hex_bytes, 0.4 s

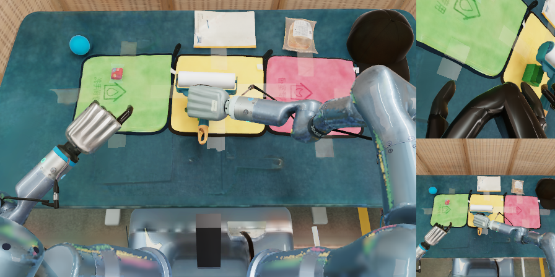R -11 769 457, 2 94 34, -100 1 3, 20, tips -11 99 108, -26 121 134, -35 86 99, -47 84 79, -64 80 73. L -238 708 387, 27 86 44, 81 -45 38, 88, tips 35 79 127, 49 154 130, 46 83 83, 57 81 65, 70 83 52. Camera 853, 0 91 42, 100 0 0

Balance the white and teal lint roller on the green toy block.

8288338377D380F78BFFF800800800800800800800800800800800800800800800800800800800800800001800800800800800800800800800800800800800800800
